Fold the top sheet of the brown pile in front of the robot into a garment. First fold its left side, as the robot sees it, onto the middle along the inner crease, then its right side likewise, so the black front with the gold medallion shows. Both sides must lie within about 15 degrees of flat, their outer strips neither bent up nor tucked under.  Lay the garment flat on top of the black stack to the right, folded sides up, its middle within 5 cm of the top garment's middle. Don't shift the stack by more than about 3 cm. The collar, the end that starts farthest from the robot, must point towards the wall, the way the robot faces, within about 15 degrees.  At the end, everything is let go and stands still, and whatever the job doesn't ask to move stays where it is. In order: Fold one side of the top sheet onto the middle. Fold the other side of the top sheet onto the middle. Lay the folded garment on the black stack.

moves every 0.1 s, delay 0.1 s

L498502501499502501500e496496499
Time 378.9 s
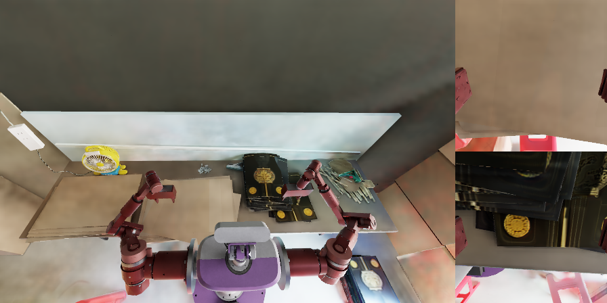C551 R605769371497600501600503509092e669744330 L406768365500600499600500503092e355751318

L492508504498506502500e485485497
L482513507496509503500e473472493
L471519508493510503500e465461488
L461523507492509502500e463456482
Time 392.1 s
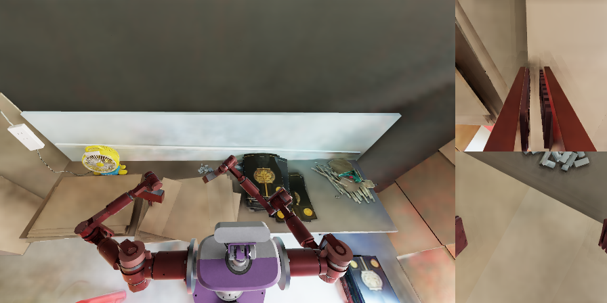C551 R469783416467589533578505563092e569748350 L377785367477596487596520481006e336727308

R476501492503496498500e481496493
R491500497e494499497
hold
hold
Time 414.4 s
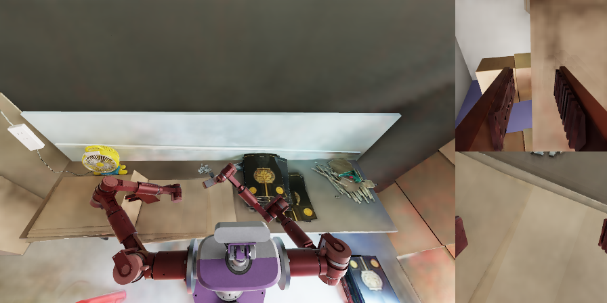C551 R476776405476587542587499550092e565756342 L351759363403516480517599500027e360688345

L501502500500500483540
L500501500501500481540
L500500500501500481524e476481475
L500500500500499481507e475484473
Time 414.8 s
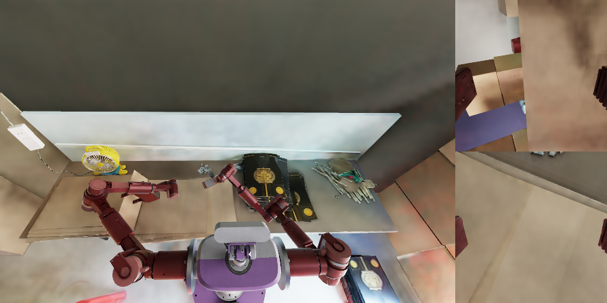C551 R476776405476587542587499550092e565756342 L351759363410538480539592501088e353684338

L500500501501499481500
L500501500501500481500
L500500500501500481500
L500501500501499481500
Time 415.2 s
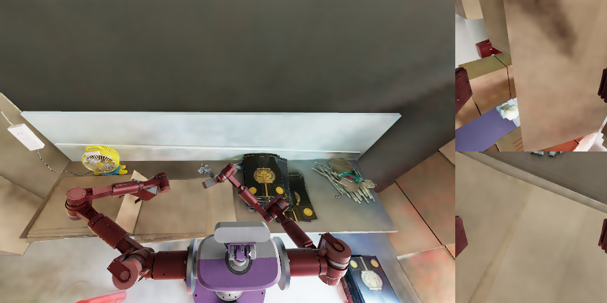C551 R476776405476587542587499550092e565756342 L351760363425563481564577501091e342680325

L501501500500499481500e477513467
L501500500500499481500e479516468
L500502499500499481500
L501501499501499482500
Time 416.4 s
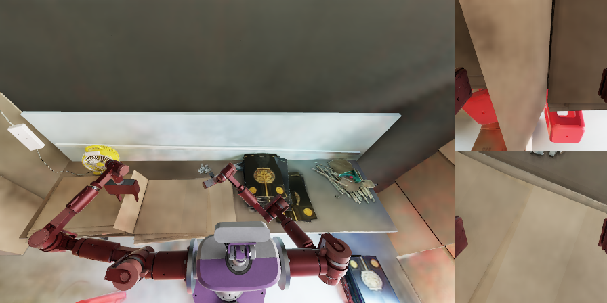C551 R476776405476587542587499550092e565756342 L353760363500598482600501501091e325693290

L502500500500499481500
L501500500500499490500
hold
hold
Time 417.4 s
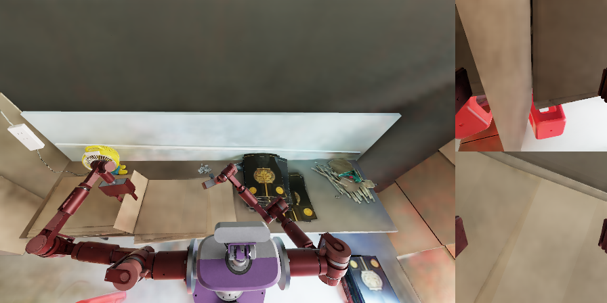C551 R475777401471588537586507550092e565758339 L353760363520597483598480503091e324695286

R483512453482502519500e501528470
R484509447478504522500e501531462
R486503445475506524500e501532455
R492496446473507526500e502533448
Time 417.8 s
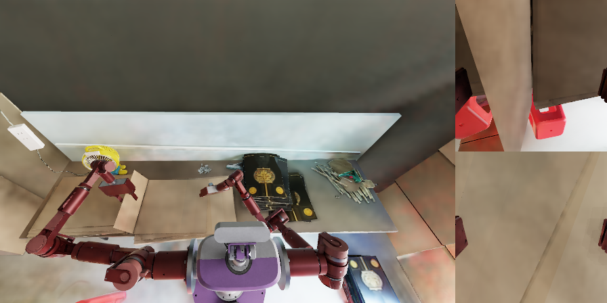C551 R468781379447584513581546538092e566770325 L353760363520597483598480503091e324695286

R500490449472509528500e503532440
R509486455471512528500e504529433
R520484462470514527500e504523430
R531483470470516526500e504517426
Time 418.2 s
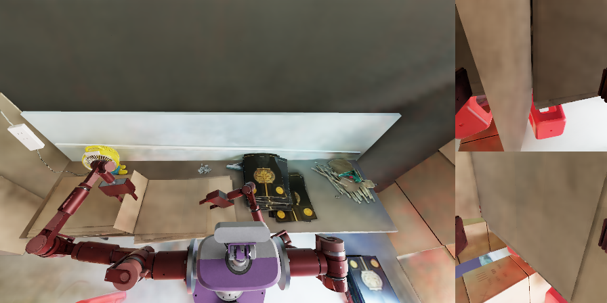C551 R469774358417556492556583497092e568782299 L353760363520597483598480503091e324695286

R541485476471517524500e504510425
R550488479472518522500e505504424
R556492481474518520500e506497425
R559496482476518518500e505491428
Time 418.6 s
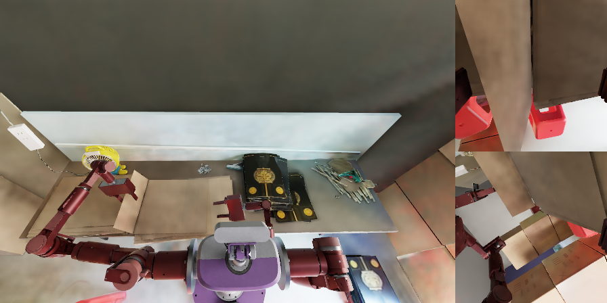C551 R488767349402521499518584449092e571786268 L353760363520597483598480503091e324695286

R561498482478518515500e505485432
R559499481480516511500e505482439
R554500480483514509500e505479446
R548500480486513507500e505478452
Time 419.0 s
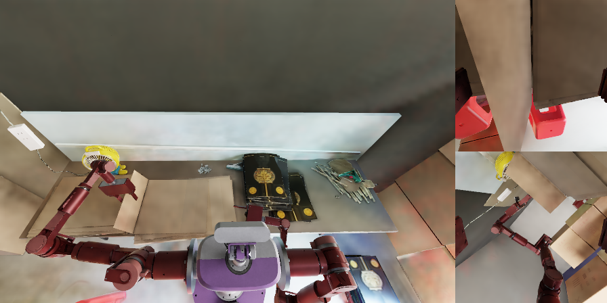C551 R514764342402504521486563424092e574780240 L353760363520597483598480503091e324695286

R540500482488511505500e504479460
R531499484490508504500e504482470
R523498488493505503500e503487479
R513499493497503501500e502493489
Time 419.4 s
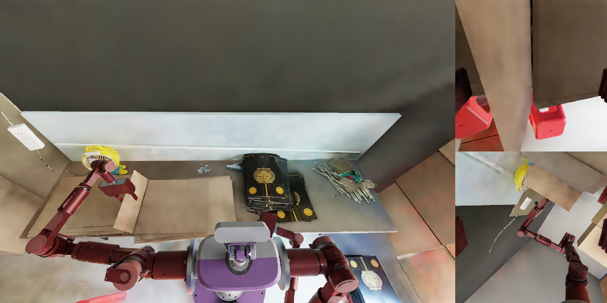C551 R530764336406502535470548417092e576772224 L353760363520597483598480503091e324695286

R504500498e500497495
hold
hold
hold
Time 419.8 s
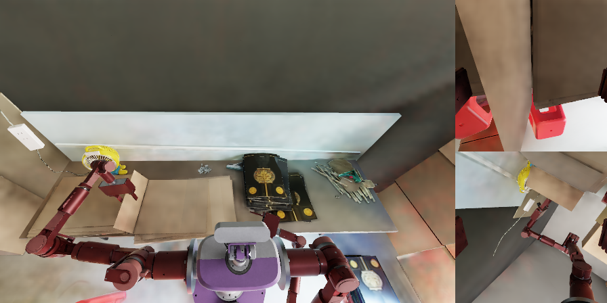C551 R532763335407502536469546417092e577770222 L353760363520597483598480503091e324695287

hold
L503500503e501499503
L511499510499500502500e503494514
L524500520499499505500e508488529
L539503528498499507500e514484543
L554506532498500508500e521484555
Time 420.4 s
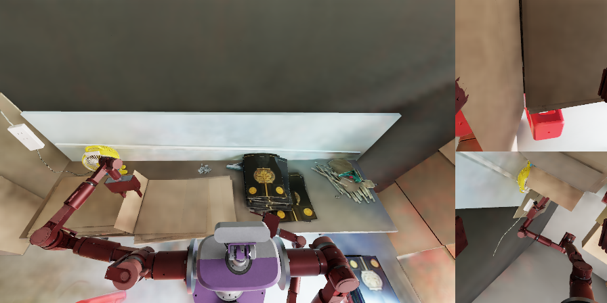C551 R532763335407502536469546417092e577770222 L360760370515597482599486505091e327692296

L569512532498501509500e530486563
L583519527498502508500e539490568
L596524519498502506500e547497568
L605529507498502505500e555504566
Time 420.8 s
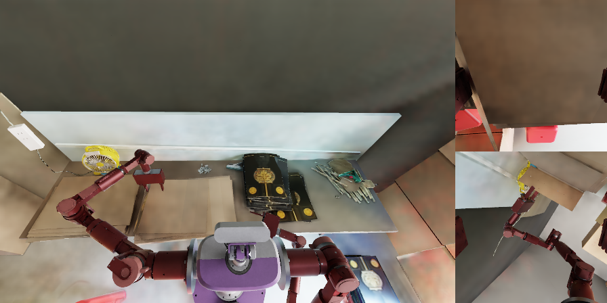C551 R532763335407502536469546417092e577770222 L391766384503598480600498506091e340687322

L609532494497503503500e561510561
L608532481497503501500e563515553
L602531470497503500500e562518543
L590527464496502500500e558519534
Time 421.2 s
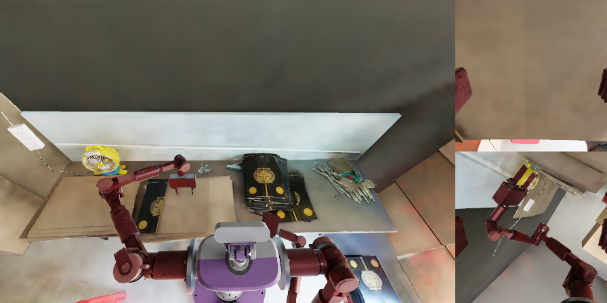C551 R532763335407502536469546417092e577770222 L438779381499597476600502504091e364691347

L574520463496502499500e550517524
L554514469497502499500e537514515
L531508480e523509508
L512503492e509503503
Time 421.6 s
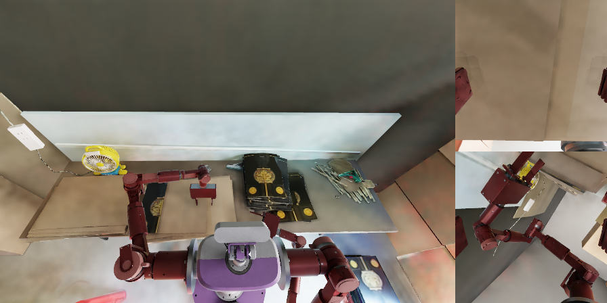C551 R532763335407502536469546417092e577770222 L466787368500596472600501502091e382697357

L502501499
hold
hold
hold
L500501500500500500460
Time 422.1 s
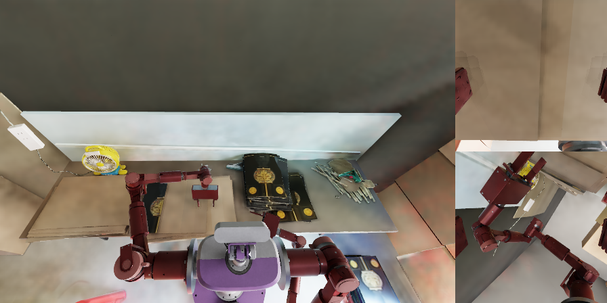C551 R532763335407502536469546417092e577770222 L468787367500596471600501501091e384698358

L500502500500500500460
L500502500500500500469
L500502500500500500483
L500502500500500500494
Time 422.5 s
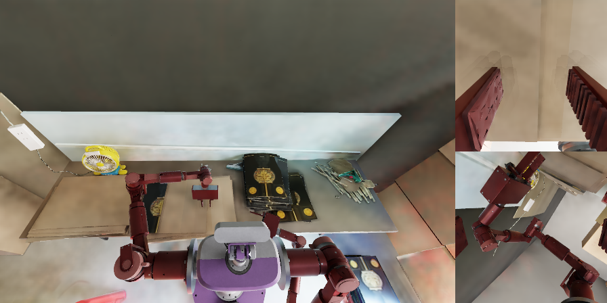C551 R532763335407502536469546417092e577770222 L468788367500596472600501501043e384698358

L499503500
L499502500
L500501500
L500502500
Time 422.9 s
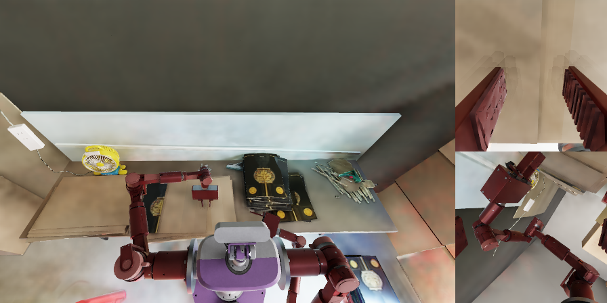C551 R532763335407502536469546417092e577770222 L468789367500596472600501501040e384698358

L500503500
L500502500
L500502500
L500503500
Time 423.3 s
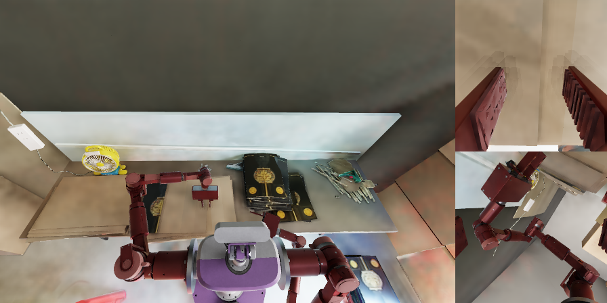C551 R532763335407502536469546417092e577770222 L468789367500596472600501502040e384699358

L500503500
L500502500
hold
L500501500
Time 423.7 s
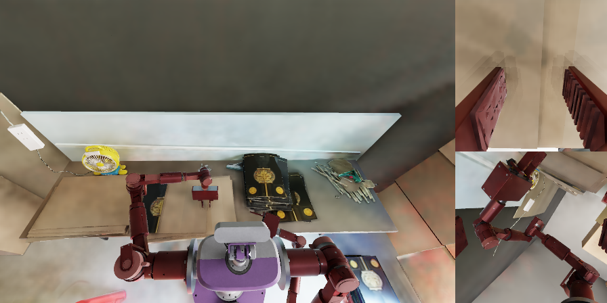C551 R532763335407502536469546417092e577770222 L468790367500596471600501502040e384699358

L500502500
L500503500
L500503500
L500503500
L500503500
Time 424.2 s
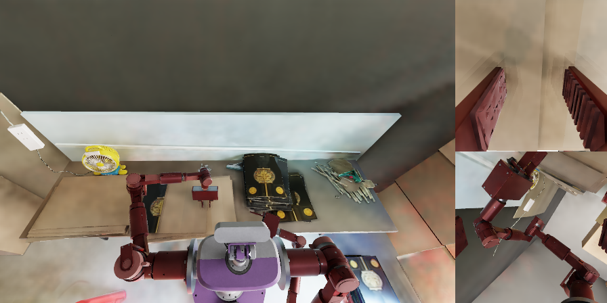C551 R532763335407502536469546417092e577770222 L468792367500596471600501502040e384700358

L500502500
L500502500
L500500500
L500500500
L500500500
L500499500
hold
L500499500
L500498500
L500499500500500500460
L500500500500500500460
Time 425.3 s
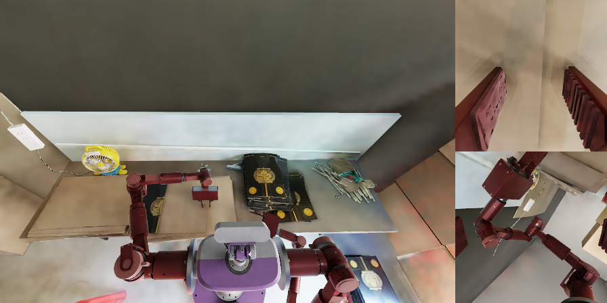C551 R532763335407502536469546417092e577770222 L468792367500596472600501502028e384700358

L500500500500500500483
L500500500500500500495
L500500500500500500495
L500500500500500500495
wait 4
L501489499500500492495
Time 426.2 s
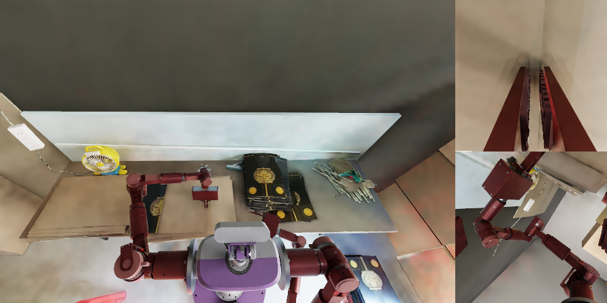C551 R532763335407502536469546417092e577770222 L468792367500596472600501502006e383700357

L501478498500500484495
L511476492500499482495
L523477486500499482495
L529477482500500482495
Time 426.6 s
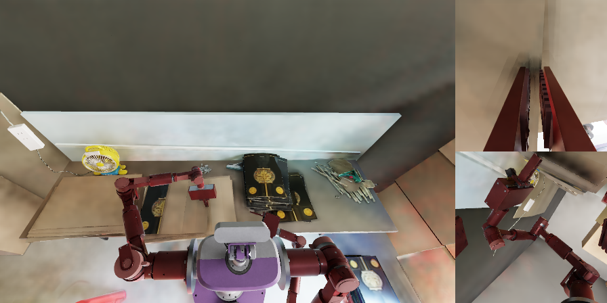C551 R532763335407502536469546417092e577770222 L472783365521594473598479502006e372702352

L531477480500500482495
L522485485499500487495
L512492491499500493495
L510493492500500494495
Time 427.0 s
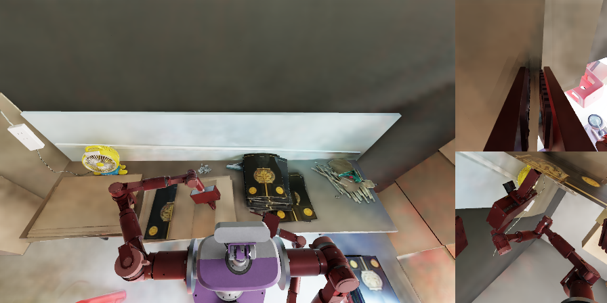C551 R532763335407502536469546417092e577770222 L483775358541587472591457501006e366706348

L510493492500500494495
L509493493500500494495
L510493493500500494495e496513495
L506496496500500497495e498511497
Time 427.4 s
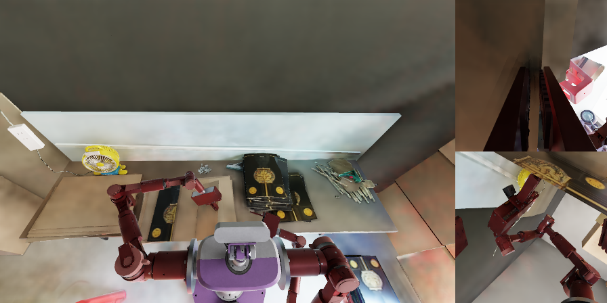C551 R532763335407502536469546417092e577770222 L487772355549583473586449501006e364709346

L512491490500500491495
L521483483500500484495
L514483484499500482495
L506484487499500482495
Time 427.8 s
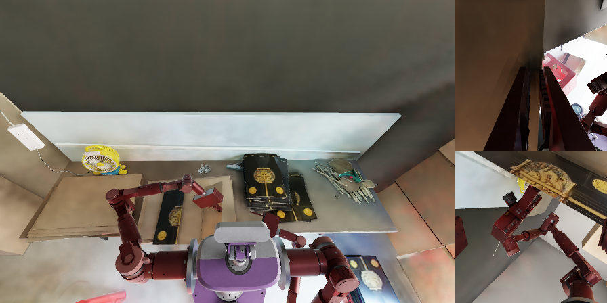C551 R532763335407502536469546417092e577770222 L493767351562573473576435500006e360716342

L497485491499499482495
L491486494499499482495
L488490498499499486495e481527468
L488494499499500490495e487523473
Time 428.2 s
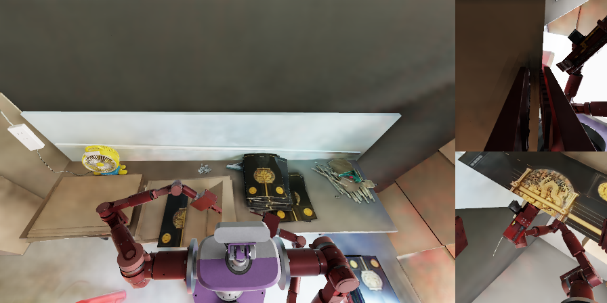C551 R532763335407502536469546417092e577770222 L492760347580554473556417499006e350726329

L489496499499500491495
L490496500499499492495
L490496500499500493495
L491497500500500493495
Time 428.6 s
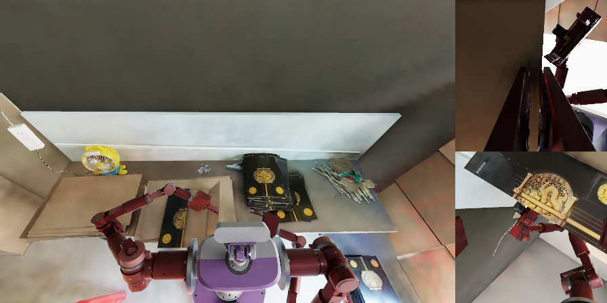C551 R532763335407502536469546417092e577770222 L488758346586542473544410499006e345733319

L492498500500499494495
L492498500499500495495
L493498500499500495495e498511487
L494498500500500495495e499511488
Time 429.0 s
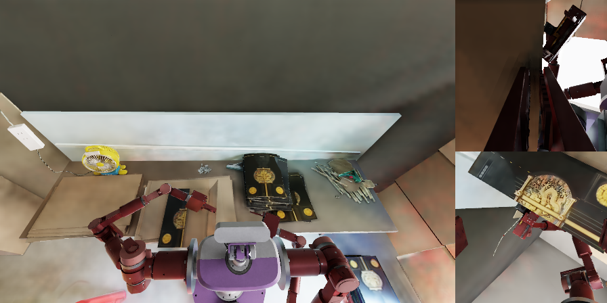C551 R532763335407502536469546417092e577770222 L484756347590534473535407499006e343736313

L496499499500500496495
L497499499499500497495
L496499500499500497495
L495500500500500497495
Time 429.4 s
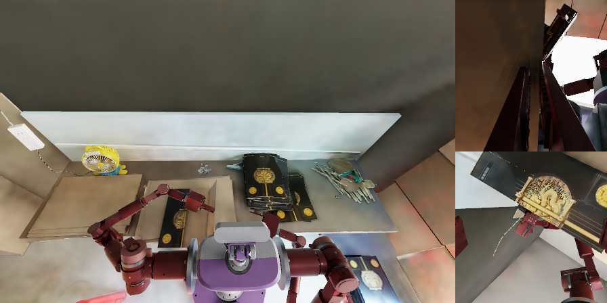C551 R532763335407502536469546417092e577770222 L482756346592529473530405499006e343739309

L496500500500500497495
L497499500
L497499500500500498495
L497500500500500497495e500507493
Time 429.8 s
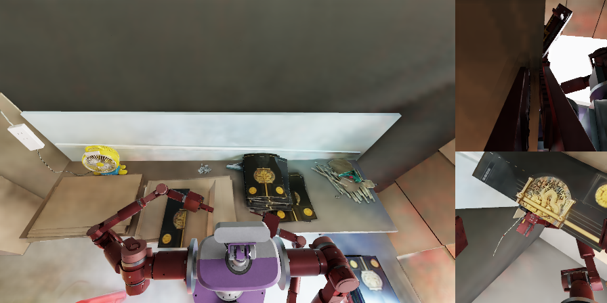C551 R532763335407502536469546417092e577770222 L481755346593526473526403499006e342741307

L497500500
L498500499500500498495
L498500500
L498500500500500499495
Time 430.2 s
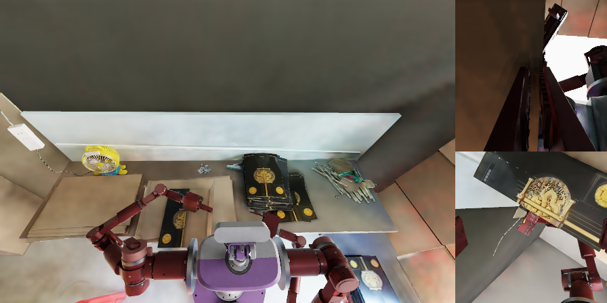C551 R532763335407502536469546417092e577770222 L479755346594523473523403499006e342742305

L498499500500500498495
L498499500
L497500500500500498495
L497500500
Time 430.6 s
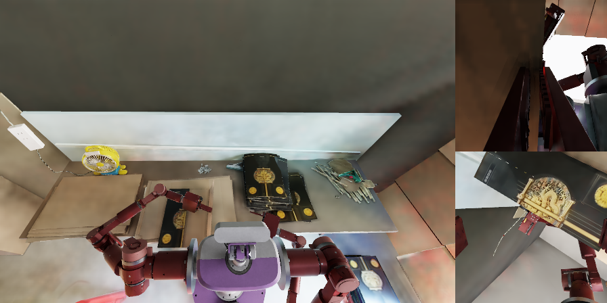C551 R532763335407502536469546417092e577770222 L479755346594520473521402498006e342743304

L498500500499500498495
L498499500
hold
L499500500500500500522
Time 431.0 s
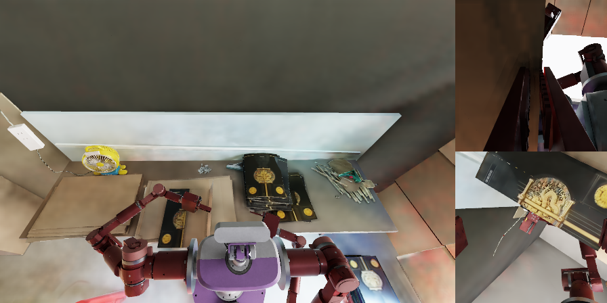C551 R532763335407502536469546417092e577770222 L478755346595518473518402499006e342744302

L500500500500500500522e501504497
L500500500500500500508e502504498
hold
hold
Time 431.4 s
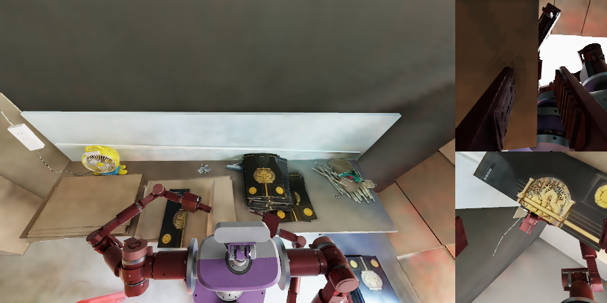C551 R532763335407502536469546417092e577770222 L477755346595518473518402499027e342744302

hold
L500501500500500508540
L500501500500500516540
L499500501502500518540
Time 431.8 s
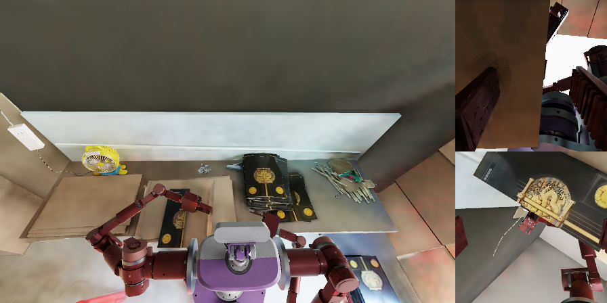C551 R532763335407502536469546417092e577770222 L477755346593526473527404501058e342742305

L499501501502500519525
L499500501501500519507
L499500501501500519500
L500500501502501519500
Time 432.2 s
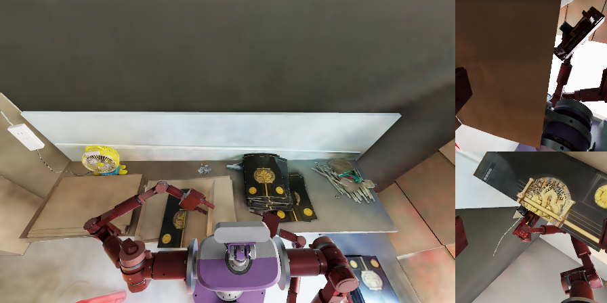C551 R532763335407502536469546417092e577770222 L477756347582551473553415502091e342731315

L500499501502501518500
L499499501501501518500e520484532
L499500501501501519500e524484533
L500500501501500518500
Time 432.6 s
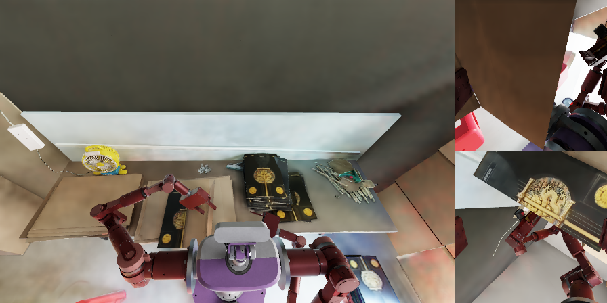C551 R532763335407502536469546417092e577770222 L476756346563572472576434501091e348722329

L500499501501500518500
L500499501501501519500
L500499501501501519500
L500499501501501519500
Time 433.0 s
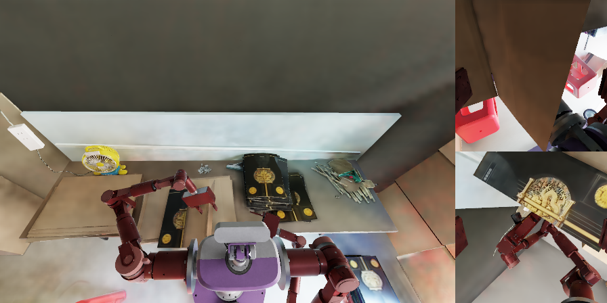C551 R532763335407502536469546417092e577770222 L476756346540587472591459502091e360711343

L500499501501501518500e539480526
L500499500501500518500e541481522
L500500499501500519500
L500499501500501519500
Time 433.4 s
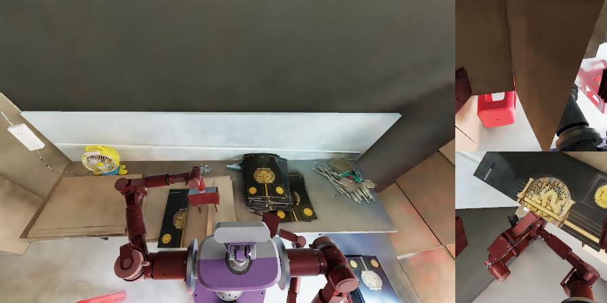C551 R532763335407502536469546417092e577770222 L476757347514595472599487502091e377701355

L500499500500501519500
L500499500501500519500
L500499500501500518500
L500500500500501510500
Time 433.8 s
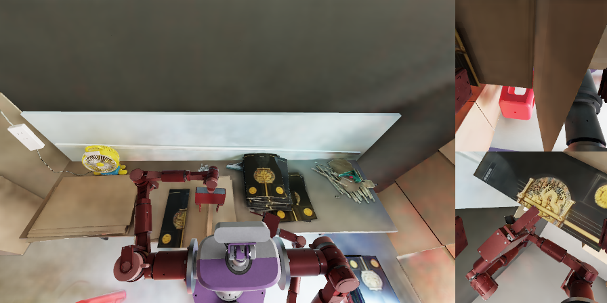C551 R532763335407502536469546417092e577770222 L475757347486595471599516502091e394692361

hold
hold
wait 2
L499500502500500499500e496503500
L494502509499501495500e484512498
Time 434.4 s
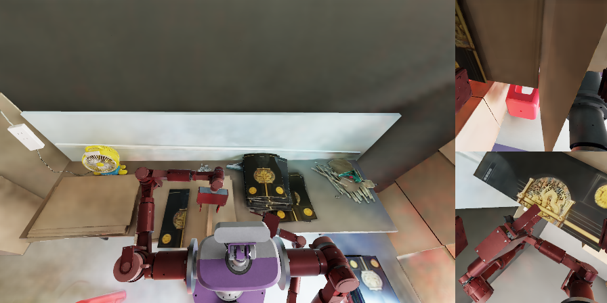C551 R532763335407502536469546417092e577770222 L475757347480594471598521501091e398691362

L486505517498501491500e468524494
L476509525498501488500e454535489
L464515531498501486500e443543480
L450521533499499486500e435548470
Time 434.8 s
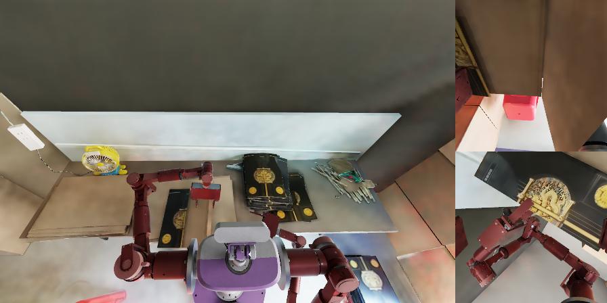C551 R532763335407502536469546417092e577770222 L467759355494595470600506498091e384701357

L435526533502498487500e431549458
L420530529504497490500e431545446
L407533521504496494500e434537437
L398533510504496498500e440528430
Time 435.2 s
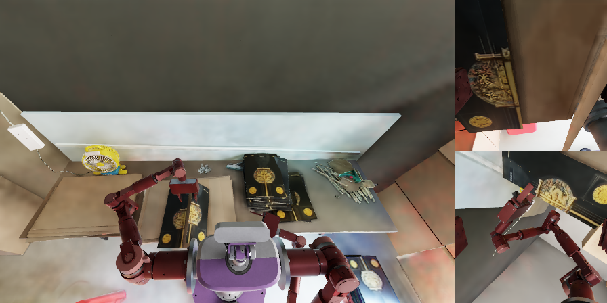C551 R532763335407502536469546417092e577770222 L437770368511596474599488499091e357720337

L392529499505496503500e447517428
L394523490504497506500e456507430
L403515484503498507500e465499437
L419508481502499507500e474494447
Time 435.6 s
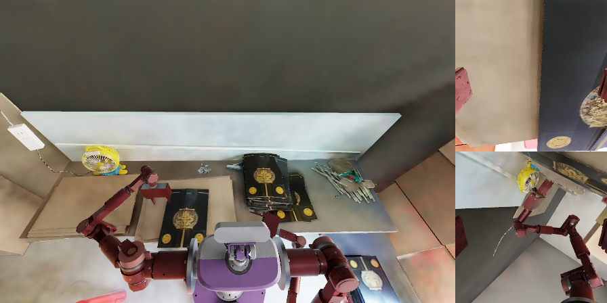C551 R532763335407502536469546417092e577770222 L392781367508598482600492502091e336727308

L439504482501499507500e483493461
L464501488501499504500e491495477
L487501495e497498491
L498501499
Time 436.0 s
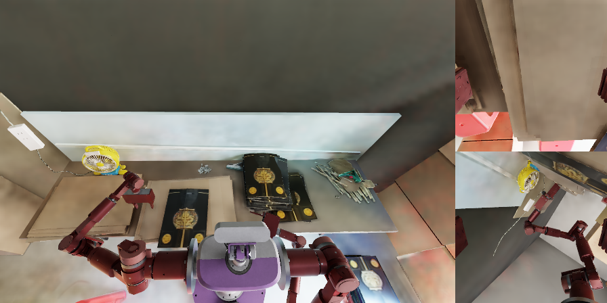C551 R532763335407502536469546417092e577770222 L370782360500599483600500503091e330725293

hold
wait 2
R498499500e501501501
R493497502504499500500e504503501
R486495503509498500500e507506503
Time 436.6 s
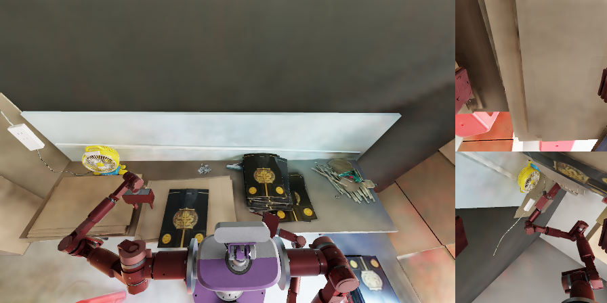C551 R531763335407502536469547418092e577770222 L370782360500599483600500503091e329725292

R479493504512497500500e511507504
R472492503515496501500e514510506
R467492502518496500500e517511506
R462493499519496500500e520512507
